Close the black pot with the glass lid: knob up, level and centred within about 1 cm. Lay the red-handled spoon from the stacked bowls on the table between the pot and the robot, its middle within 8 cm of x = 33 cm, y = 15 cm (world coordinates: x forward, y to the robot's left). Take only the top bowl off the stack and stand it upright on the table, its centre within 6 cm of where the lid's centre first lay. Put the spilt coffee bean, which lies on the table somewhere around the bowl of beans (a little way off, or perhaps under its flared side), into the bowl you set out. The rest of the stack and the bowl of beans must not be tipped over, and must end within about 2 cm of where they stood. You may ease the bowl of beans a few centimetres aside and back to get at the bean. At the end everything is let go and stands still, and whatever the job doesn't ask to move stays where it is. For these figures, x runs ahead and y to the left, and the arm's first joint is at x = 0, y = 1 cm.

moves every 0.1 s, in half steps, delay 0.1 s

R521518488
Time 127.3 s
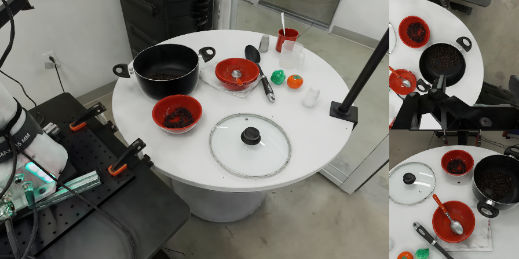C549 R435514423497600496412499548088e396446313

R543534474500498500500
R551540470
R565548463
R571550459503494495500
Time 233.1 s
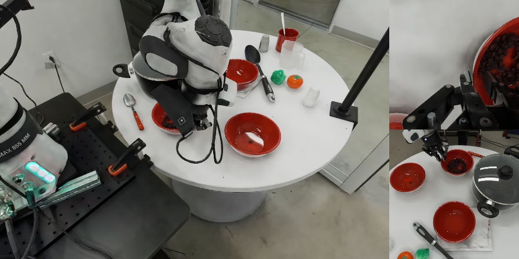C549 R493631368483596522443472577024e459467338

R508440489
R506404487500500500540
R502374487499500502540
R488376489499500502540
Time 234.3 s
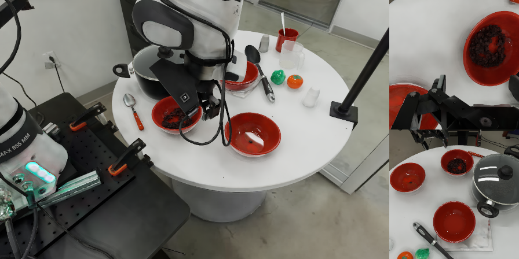C549 R497612367485596523442472577088e443455334

R487486498
R494490498
R500494497
hold
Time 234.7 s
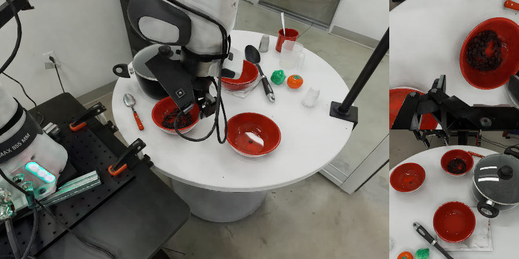C549 R494611367483596522443473577088e441454334

R501504498
R502506501
R502506501
R502504501
R502504501
R502504501
R502504501
R502504501
R502504501
R502504501
R503504502
R503502502
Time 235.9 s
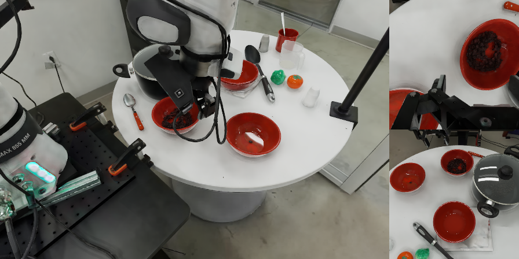C549 R494611366483596522443473578088e440454334

R506502502
R506500502
R506500502
R506500502
hold
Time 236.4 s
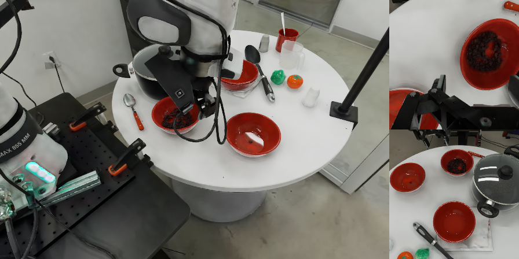C549 R494611366483596522443473578088e441454334

hold
hold
hold
hold
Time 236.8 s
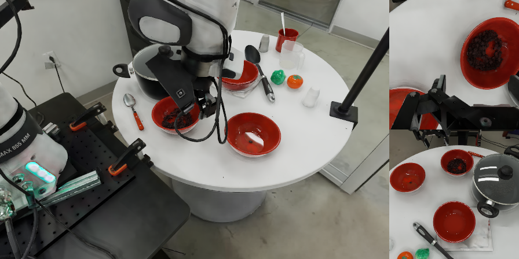C549 R495611366483596522443473578088e441454334

hold
hold
hold
hold
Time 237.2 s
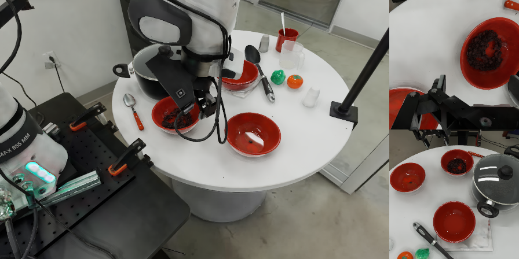C549 R495611366483596522443473578088e441454334

hold
hold
hold
hold
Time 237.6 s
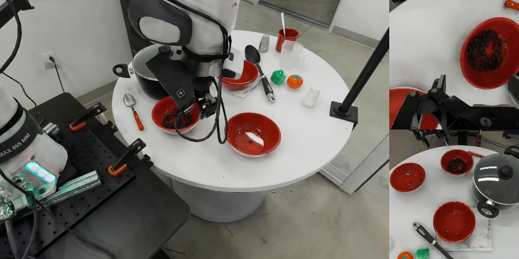C549 R495611366483596522443473578088e441454334

hold
hold
hold
hold
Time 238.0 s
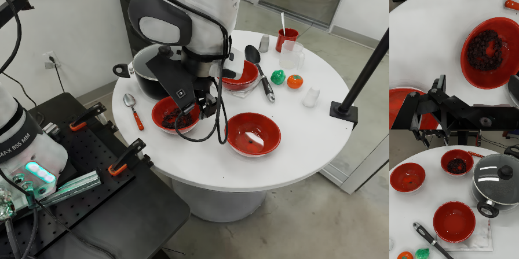C549 R495611366483596522443473578088e441454334

done
